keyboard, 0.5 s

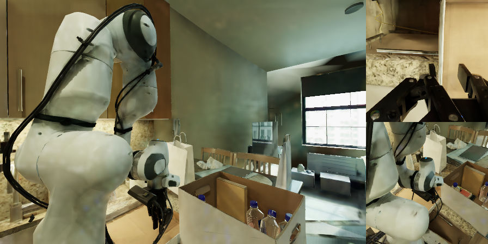R -104 415 583, -1 100 -2, -73 1 68, 32. Camera 547, 0 0 100, 100 2 0

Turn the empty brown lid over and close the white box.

> f4
